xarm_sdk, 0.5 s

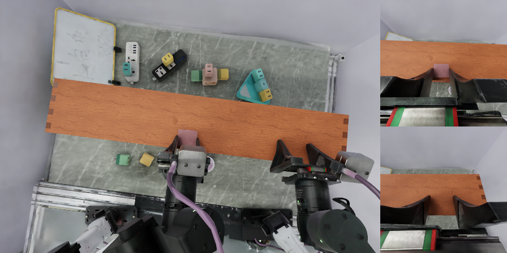R 292 -237 387, 94 -9 -34, -9 -100 0, 66. L 297 12 388, 94 -8 -34, -8 -100 1, 44. Camera 298 8 853, 7 -1 -100, 2 -100 1
right.set_servo_cartesian([291.8, -236.6, 387.2, 179.8, -70.1, -5.1])
right.set_gripper_position(608)
left.set_servo_cartesian([297.0, 12.0, 388.1, 178.0, -70.0, -2.6])
left.set_gripper_position(405)

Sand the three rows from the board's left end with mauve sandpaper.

right.set_servo_cartesian([282.4, -240.0, 359.1, 171.5, -64.2, 3.1])
right.set_gripper_position(612)
left.set_servo_cartesian([285.4, -31.9, 359.8, 179.9, -65.6, -7.7])
left.set_gripper_position(265)
